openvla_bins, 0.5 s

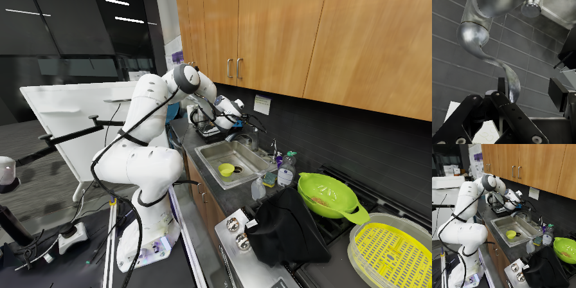R 215 -174 1133, 59 24 77, -78 -8 63, 55. Camera 760, -4 -88 -47

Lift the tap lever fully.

141 135 120 85 112 75 158
